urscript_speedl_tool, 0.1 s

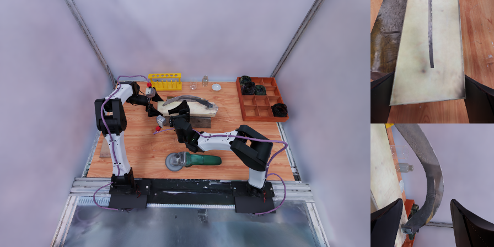R -20 651 481, -22 10 97, 2 -99 11, 65. L -149 740 543, 96 29 -2, -3 0 -100, 85. Camera 857, -1 86 51, 100 2 0

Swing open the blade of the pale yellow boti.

speedl(in_tool([-0.019, 0.010, 0.123, 0.04, -0.03, 0.00]), a=5) # right
rq_move(69) # right
speedl(in_tool([0.000, 0.000, 0.000, 0.00, 0.00, 0.00]), a=5) # left
rq_move(128) # left
